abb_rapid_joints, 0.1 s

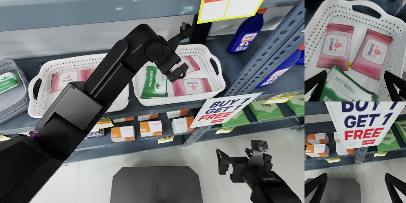R joints 45 8 -6 -126 -10 0 34, 297 -252 -20, 74 0 -67, 0 -100 0, 99. L joints 38 -8 -40 93 40 -14 -79, 564 -58 115, 28 -55 -79, -89 -46 0, 99. Torso joints 40. Base. Camera 219 25 466, 50 -1 -87, -1 -100 0
T_ROB_R: MoveAbsJ [45.2,8.0,-6.4,-126.5,-10.3,0.4,33.9], vmax, fine, tool0;
T_ROB_R: g_MoveTo 99.0;
T_ROB_L: MoveAbsJ [37.8,-7.8,-40.5,93.3,39.8,-14.4,-79.2], vmax, fine, tool0;
T_ROB_L: g_MoveTo 98.9;
Set_torso [40.0];
Set_base [0.0,0.0,0.0];

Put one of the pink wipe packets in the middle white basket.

T_ROB_L: MoveAbsJ [39.8,-7.6,-41.8,89.5,40.5,-15.9,-79.1], vmax, fine, tool0;
Set_base [0.1,0.0,-0.1];
